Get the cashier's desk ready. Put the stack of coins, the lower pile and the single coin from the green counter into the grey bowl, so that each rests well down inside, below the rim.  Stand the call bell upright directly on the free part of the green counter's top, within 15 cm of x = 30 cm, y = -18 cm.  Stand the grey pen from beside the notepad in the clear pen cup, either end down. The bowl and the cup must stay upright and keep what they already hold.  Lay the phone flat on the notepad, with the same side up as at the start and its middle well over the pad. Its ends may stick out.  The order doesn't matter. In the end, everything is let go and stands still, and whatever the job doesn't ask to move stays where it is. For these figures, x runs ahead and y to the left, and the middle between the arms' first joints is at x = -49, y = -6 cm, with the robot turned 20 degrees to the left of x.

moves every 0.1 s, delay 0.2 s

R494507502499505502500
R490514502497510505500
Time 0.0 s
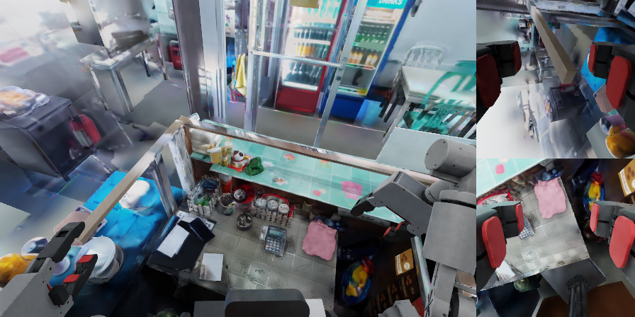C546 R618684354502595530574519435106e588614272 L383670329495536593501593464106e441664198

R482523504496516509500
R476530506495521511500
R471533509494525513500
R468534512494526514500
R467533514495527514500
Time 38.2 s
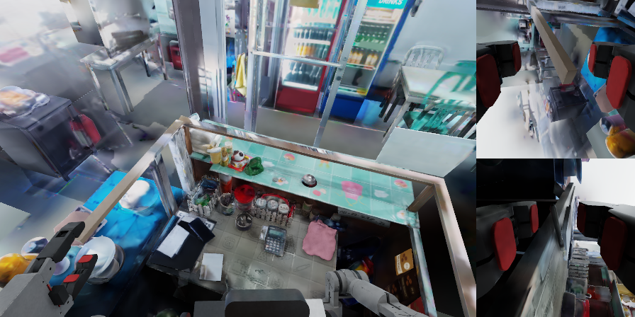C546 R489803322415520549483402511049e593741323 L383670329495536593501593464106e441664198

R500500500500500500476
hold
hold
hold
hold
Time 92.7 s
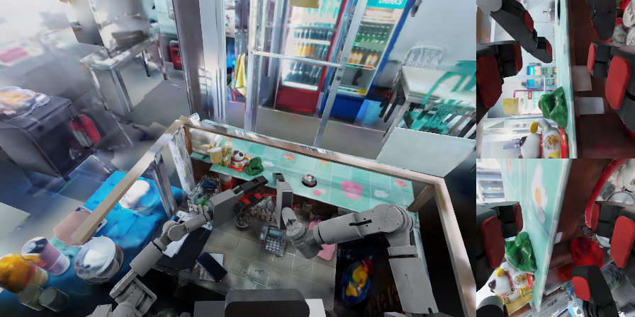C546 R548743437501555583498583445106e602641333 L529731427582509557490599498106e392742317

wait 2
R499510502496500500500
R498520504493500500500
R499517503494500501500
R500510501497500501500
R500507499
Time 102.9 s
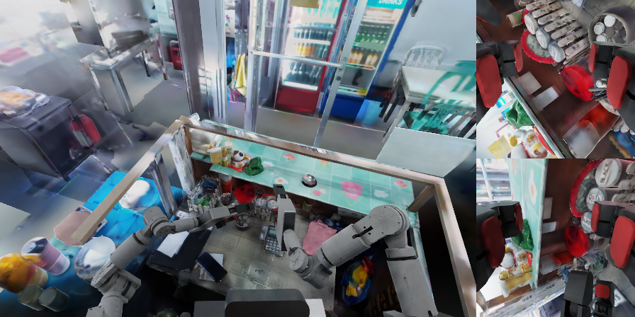C546 R546737415501551586498586449106e598638329 L507758411568554551434574510106e379728322

hold
hold
hold
hold
hold
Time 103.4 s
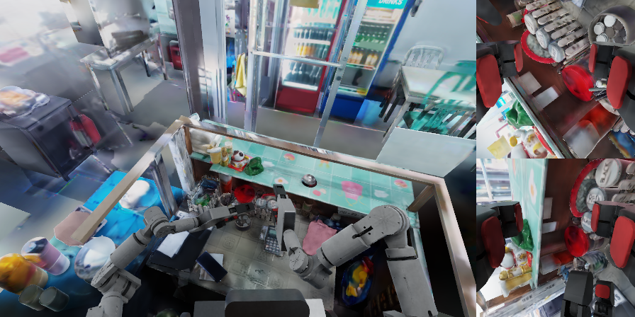C546 R546737415501551586498586449106e598638329 L507758411568554551434574510106e379728322

done
